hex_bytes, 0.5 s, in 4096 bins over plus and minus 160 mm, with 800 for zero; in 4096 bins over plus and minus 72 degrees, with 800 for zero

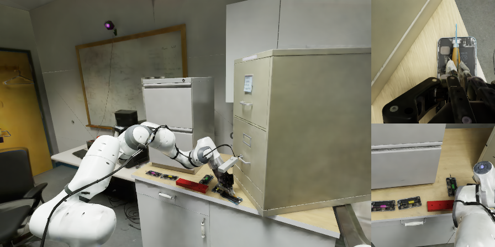R 240 640 932, 43 87 -25, -74 18 -65, 12. Camera 669, -1 23 97, 100 4 0

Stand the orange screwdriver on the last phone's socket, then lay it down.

7F9805801800800800FFF
